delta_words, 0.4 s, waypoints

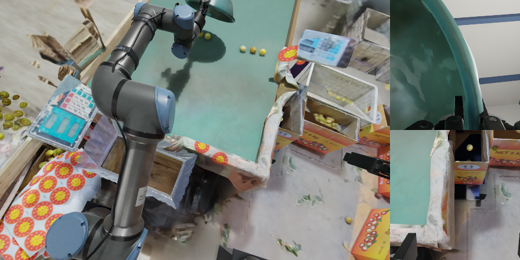R 452 413 107, 13 87 47, 95 2 -31, 87. L 111 562 893, 38 -11 92, 2 -99 -12, 12. Camera 1240, 9 91 39, 100 -9 0

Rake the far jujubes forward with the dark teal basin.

L left 14 down 17 away 7 tipnear 2 ccw 3 tipright 1 close 12
